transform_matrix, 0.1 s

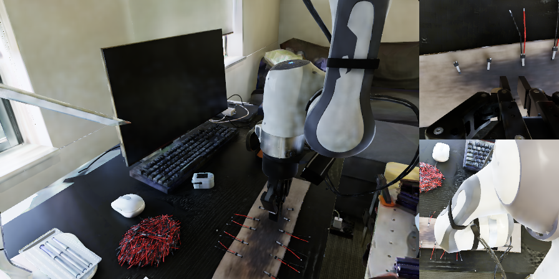R 333 88 39, 1 1 -100, 2 100 1, 16. Camera 158 611 497, 50 -75 -44, -84 -54 -5
matrix: -1.000 0.025 0.013 0.333 0.025 1.000 0.011 0.088 -0.013 0.012 -1.000 0.039; gripper: 0.016

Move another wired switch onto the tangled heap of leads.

matrix: -0.999 -0.034 -0.002 0.323 -0.034 0.999 0.002 0.093 0.002 0.002 -1.000 0.047; gripper: 0.017
